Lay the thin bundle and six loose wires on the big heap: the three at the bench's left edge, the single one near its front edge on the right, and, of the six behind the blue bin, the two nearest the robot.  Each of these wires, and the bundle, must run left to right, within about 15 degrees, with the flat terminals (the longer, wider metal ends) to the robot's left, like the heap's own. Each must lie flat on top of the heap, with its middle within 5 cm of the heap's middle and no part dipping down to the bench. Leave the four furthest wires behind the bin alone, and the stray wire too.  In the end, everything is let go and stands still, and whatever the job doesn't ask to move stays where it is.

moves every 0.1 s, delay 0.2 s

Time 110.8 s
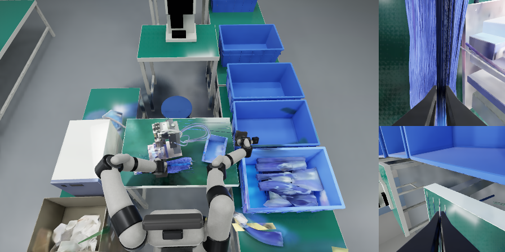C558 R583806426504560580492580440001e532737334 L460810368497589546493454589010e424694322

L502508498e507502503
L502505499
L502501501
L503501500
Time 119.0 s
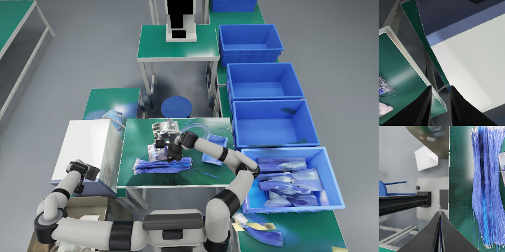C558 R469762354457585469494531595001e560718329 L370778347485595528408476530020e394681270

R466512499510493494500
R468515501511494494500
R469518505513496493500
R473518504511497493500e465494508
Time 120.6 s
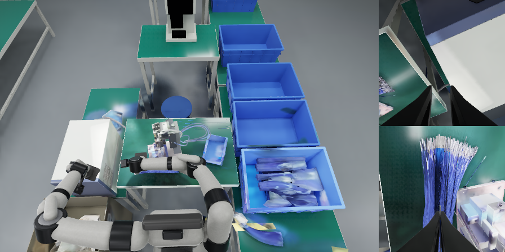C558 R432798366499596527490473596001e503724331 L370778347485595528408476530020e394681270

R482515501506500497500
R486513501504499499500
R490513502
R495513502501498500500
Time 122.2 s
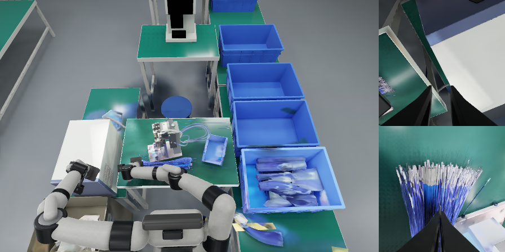C558 R425812369503594535487465593001e489730323 L370778347485595528408476530020e394681270

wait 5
R500500500500500500512
R500500500500500500512
R500500500500500500509
hold
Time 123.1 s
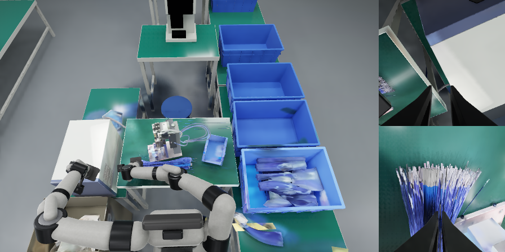C558 R425812369503594535487465593011e489729323 L370778347485595528408476530020e394681270

hold
hold
hold
R500488494
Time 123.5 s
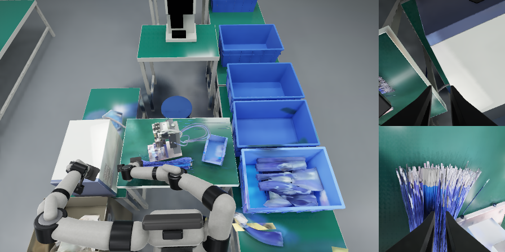C558 R425812369503594535487465593012e489729323 L370778347485595528408476530020e394681270

R501476489
R508474487500499502500
R517480490500499503500
R533489490499499504500
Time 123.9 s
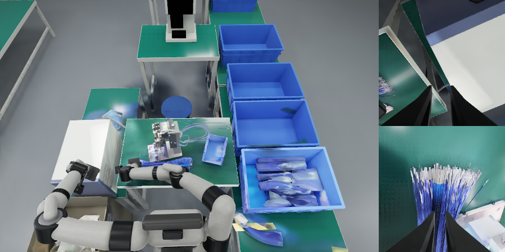C558 R422804363498594535484465592012e494729326 L370778347485595528408476530020e394681270

R537490488499498505500
R531492489499498505500
R531493489499498505500
R531492488499498506500e544500506
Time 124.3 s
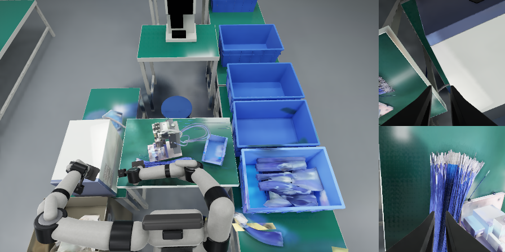C558 R433799356487594533482465592012e512731332 L370778347485595528408476530020e394681270

R530494487498498505500e541497504
R520496498
R516496499500499502500
R513494496500499503500
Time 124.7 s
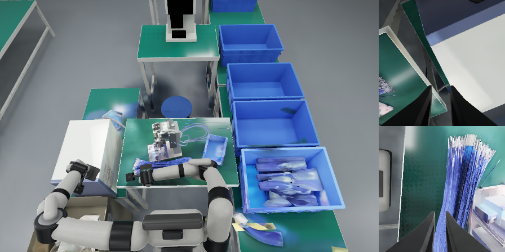C558 R442797351481594530481467592012e525732334 L370778347485595528408476530020e394681270

R514494495500499503500
R514497498500500502500e517491501
R511497498499500502500e514488501
R509496500500499501500
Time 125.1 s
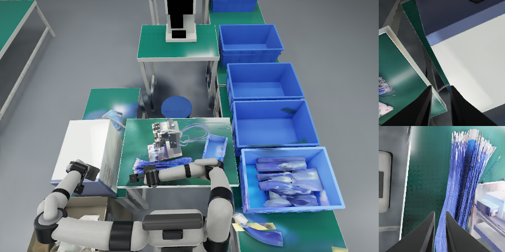C558 R445795348476593529481466592012e531731334 L370778347485595528408476530020e394681270

R508498499
R509499498500500501500
R508498497
R508499497500500501500e509491500
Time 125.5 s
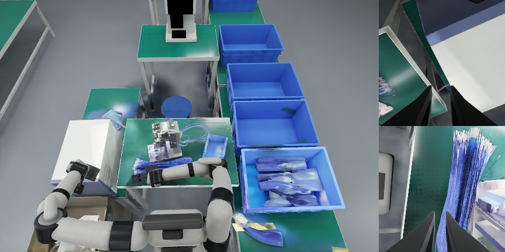C558 R447794348474592529480465592012e534729334 L370778347485595528408476530020e394681270

R506500499e505489501
R506500502
R504499504
R503499503
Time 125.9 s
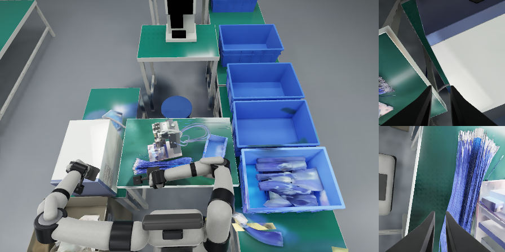C558 R448794346472592528479466592012e536727334 L370778347485595528408476530020e394681270

R503499503
R503499503
R502499502
hold
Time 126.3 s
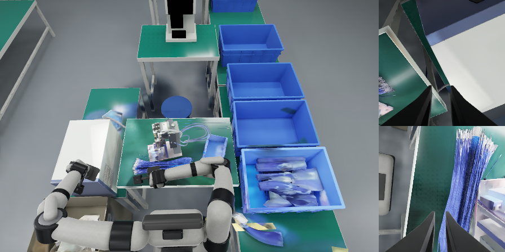C558 R449794347473592529480465592012e536727334 L370778347485595529408476530020e394681270

hold
hold
hold
hold
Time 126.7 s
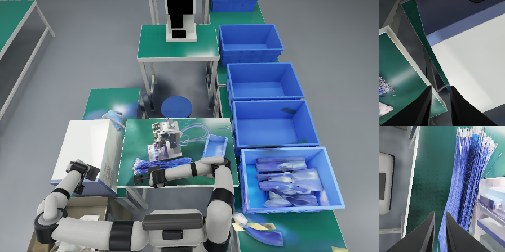C558 R449794347473592529480465592012e537727334 L370778347485595529408476530020e394681270

hold
hold
hold
hold
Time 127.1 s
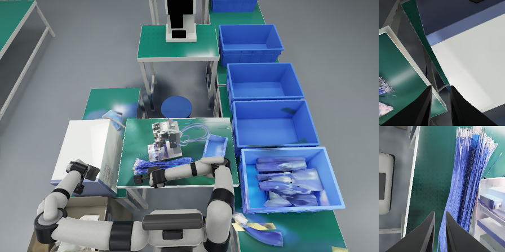C558 R449794347473592529480465592012e537727334 L370778347485595528408476530020e394681270

hold
hold
hold
hold
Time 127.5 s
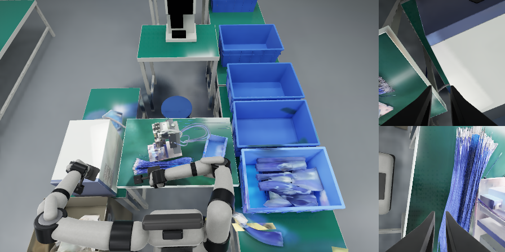C558 R449794347473592529480465592012e537727334 L370778347485595529408476530020e394681270

hold
